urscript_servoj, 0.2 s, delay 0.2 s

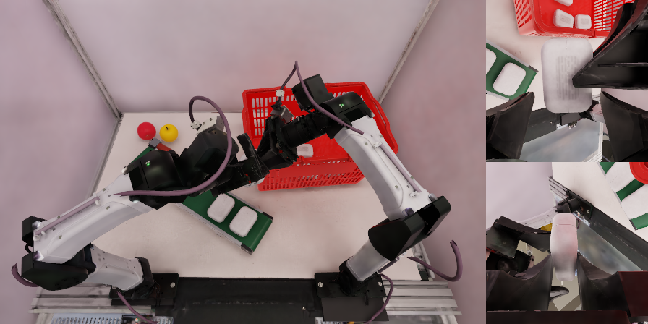R joints 28 93 107 -74 -46 40, 218 -33 340, -3 80 -60, 1 -60 -80, 27. L joints -65 79 96 -56 -23 -67, 192 -8 343, 67 -44 -60, 0 -80 60, 86. Camera -140 -8 872, 56 2 -83, 0 -100 -2
servoj([0.4866, 1.6224, 1.8742, -1.2896, -0.8073, 0.6997]) # right
rq_move(174) # right
servoj([-1.1374, 1.3867, 1.6832, -0.9761, -0.4039, -1.1725]) # left
rq_move(2) # left

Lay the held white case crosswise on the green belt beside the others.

servoj([0.4871, 1.6227, 1.8749, -1.2896, -0.8057, 0.6981]) # right
rq_move(255) # right
servoj([-1.1425, 1.3884, 1.6848, -0.9765, -0.4105, -1.1749]) # left
rq_move(122) # left
